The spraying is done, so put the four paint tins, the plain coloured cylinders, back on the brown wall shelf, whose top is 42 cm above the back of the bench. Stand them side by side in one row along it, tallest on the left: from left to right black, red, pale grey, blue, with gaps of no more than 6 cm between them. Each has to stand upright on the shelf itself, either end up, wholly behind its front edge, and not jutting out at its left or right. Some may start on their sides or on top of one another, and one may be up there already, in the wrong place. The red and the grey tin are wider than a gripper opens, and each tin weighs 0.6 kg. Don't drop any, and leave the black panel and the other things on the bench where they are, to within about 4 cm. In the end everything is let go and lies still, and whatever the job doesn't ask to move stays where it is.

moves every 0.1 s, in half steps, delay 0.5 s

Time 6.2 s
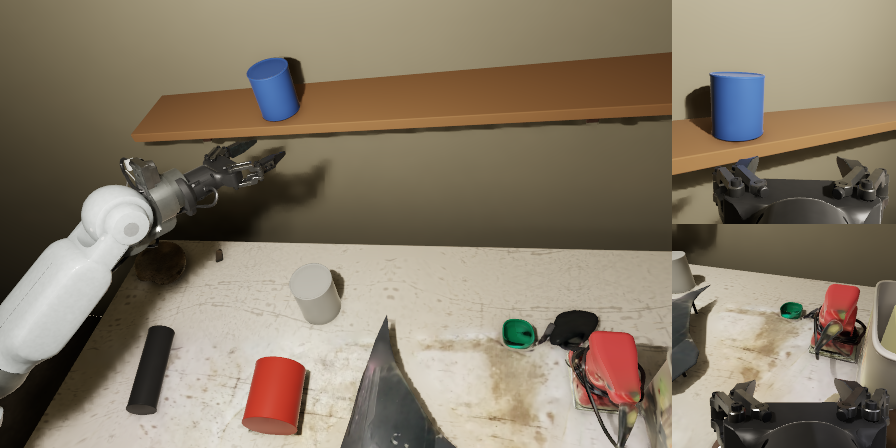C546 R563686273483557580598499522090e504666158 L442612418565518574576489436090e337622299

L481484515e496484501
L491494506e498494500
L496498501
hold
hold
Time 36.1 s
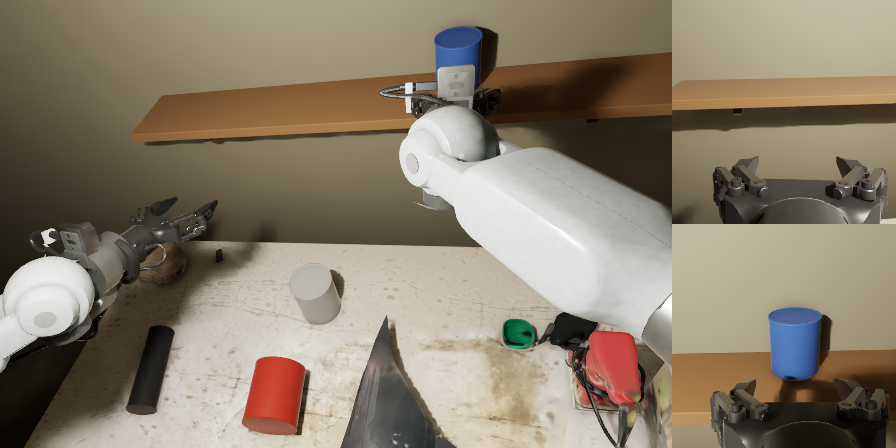C546 R528603411514533593599497486089e556568259 L408622389528532591596494473089e311598277

R474536467497494503500 L500528475498504500500
R462540464495492505500 L501534471496508501500
R454552456493492506500 L498542467494508501500
R472538470497494503500 L497528478
R470540468497494503500 L499528478498504500500
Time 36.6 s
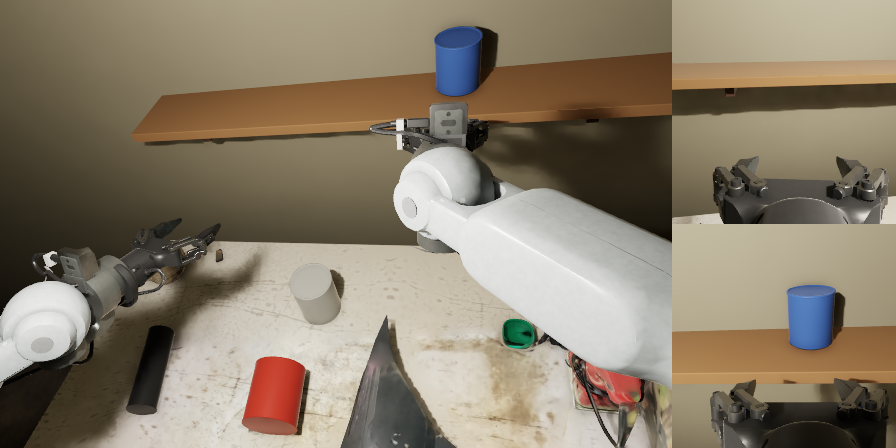C546 R521610402508535593600500491089e561571253 L408629383532534588595493469089e308599271

R464544461495494505500 L499532471498506499500
R454552456493490506500 L498542466494506499500
R470538470495494505500 L499528478
R472538470495494505500 L501528477498506500500
R462544462495492505500 L499534471498508500500
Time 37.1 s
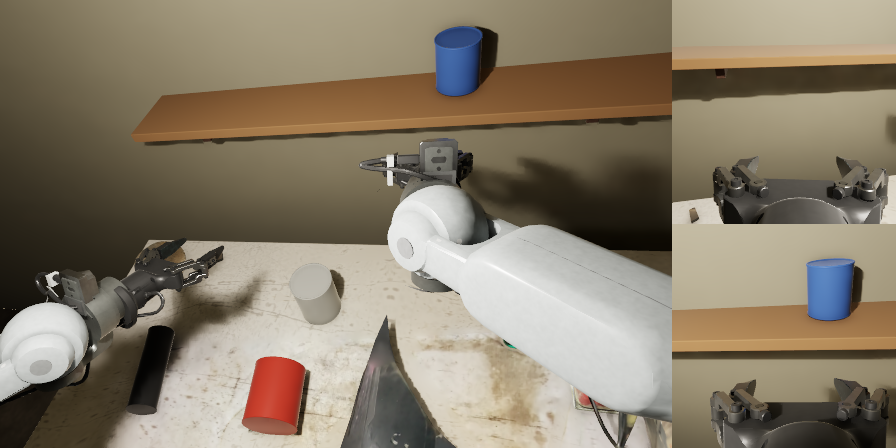C546 R513617394502537593600503497089e563573250 L409636377536536586593492464089e306600267

R454552454495490505500 L496544466494506501500
R470540468497494503500 L498528476
R470538468495494503500 L498526476498504500500
R462542462495492505500 L499532471498506500500
R454552454494490508500 L498542466494506501500
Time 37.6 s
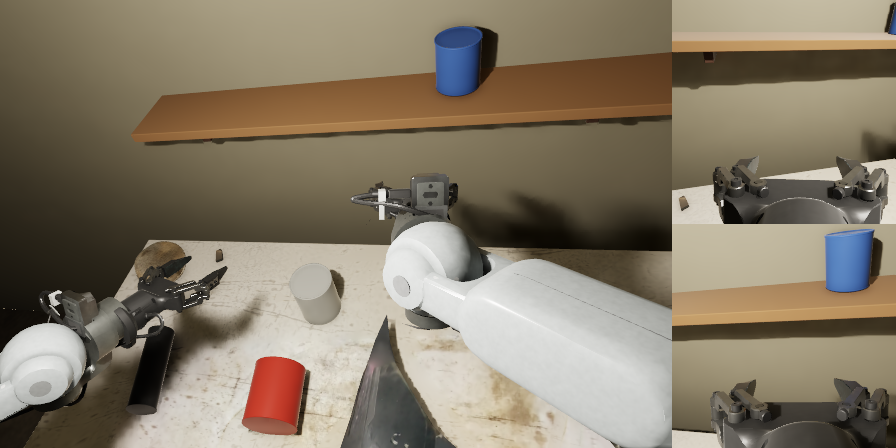C546 R504625386495540591600508502089e565575248 L409643371541538583591491460089e304600262

R470540468495494503500 L499530478496504501500
R470538468497494503500 L499528478496506501500
R462542462497492505500 L499534471496506499500
R453554452493490506500 L496540466496506499500
R470538468495494503500 L498528476
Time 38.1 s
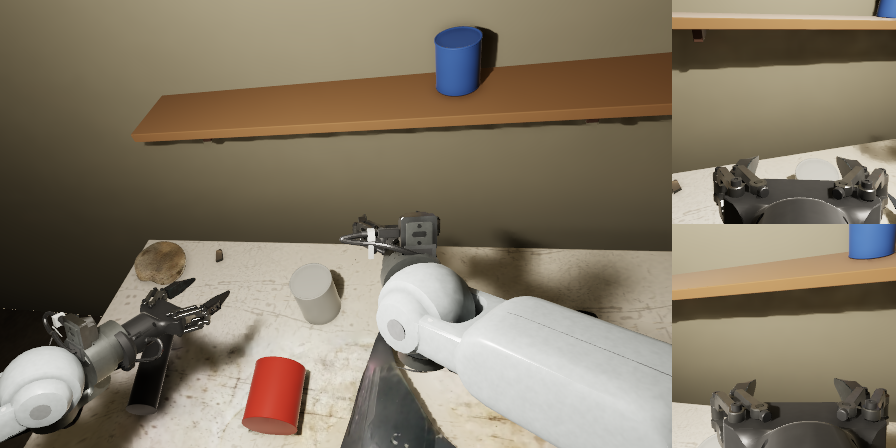C546 R493636376485543589599513510089e567579247 L409652363545541579589490455089e302599257

R468536469495494505500 L497528478496504501500
R460542462495492505500 L499532471496506501500
R453552452493490506500 L498542466496506501500
R467538467495494503500 L498528476
R467538467495494503500 L498530476496506501500
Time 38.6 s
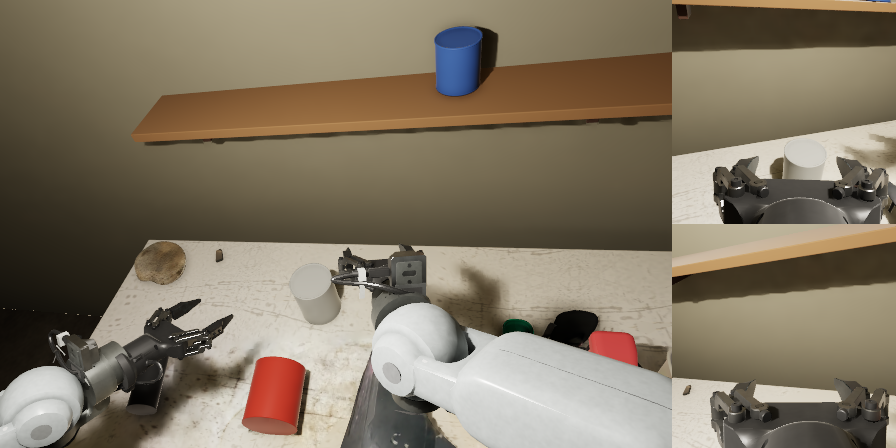C546 R485644368479545587597517515089e568582247 L409659357549543576587488451089e301599253

R460542462495492505500 L499532471496508501500
R449552453493488506500 L494542468494506501500
R465538465497492503500 L495530479
R465538465497494505500 L495530479496504501500
R459544458495492505500 L497534472498506500500
